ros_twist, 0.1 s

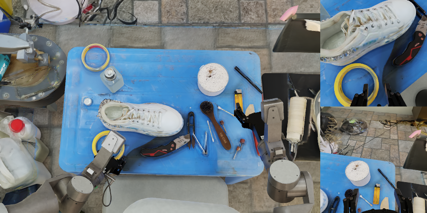R 373 -232 209, 83 12 -55, 15 -99 0, 70. L 254 151 57, 47 -33 -82, -58 -82 0, 33. Camera 104 20 1281, 24 0 -97, 0 -100 0

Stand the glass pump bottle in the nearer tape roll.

right_twist: {linear: {x: 0.000, y: 0.000, z: 0.000}, angular: {x: 0.00, y: 0.00, z: 0.00}}
right_gripper: {position: 0.070}
left_twist: {linear: {x: 0.177, y: 0.052, z: 0.192}, angular: {x: 0.02, y: -0.02, z: -0.16}}
left_gripper: {position: 0.034}
